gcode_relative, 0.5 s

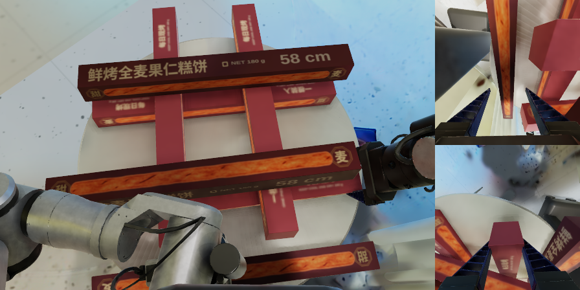R 379 -317 68, 13 21 -97, -98 -12 -16, 56. L 189 -29 133, -2 -13 -99, 99 10 -3, 81. Camera 146 -4 901, 36 -2 -93, -1 -100 2

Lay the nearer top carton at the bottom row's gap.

T1 G91 G1 X0.0 Y0.0 Z0.0 A0.0 B0.0 C0.0 S50.3
T2 G91 G1 X47.5 Y11.8 Z87.5 A7.4 B2.9 C-0.3 S82.3
